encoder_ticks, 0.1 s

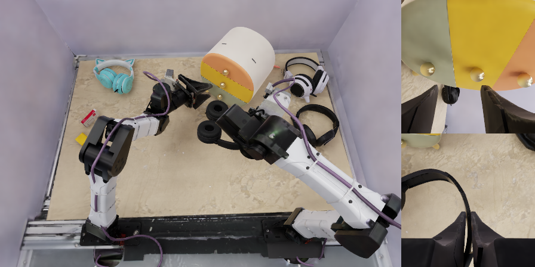R joints 47 82 86 -76 47 68, 264 -168 248, 67 -33 -66, -48 -88 -4, 7. L joints -25 126 72 45 24 -87, 485 -31 128, 64 -75 -15, 12 -10 99, 52. Camera -26 -8 898, 40 1 -92, -2 -100 -1
2586,2976,3032,1186,2578,2825,7,1766,3481,2870,2558,2321,1058,52

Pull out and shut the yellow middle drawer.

2564,2998,3096,1104,2656,2916,0,1747,3456,2845,2584,2298,1053,52
